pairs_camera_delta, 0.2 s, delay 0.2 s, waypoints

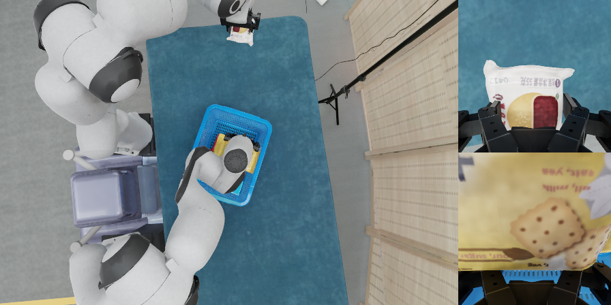R 56 -56 1083, 11 -25 96, -94 -33 3, 60. L 39 -447 987, 3 18 98, -99 -16 6, 66. Camera 1136, 0 -9 -100

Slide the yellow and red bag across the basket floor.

R: position x=-12 y=+19 z=-15 rotation rx=-0.6 ry=+0.1 rz=-0.7 grip=+1 | L: position x=+0 y=+0 z=+1 rotation rx=+0.1 ry=+0.4 rz=+0.0 grip=-1
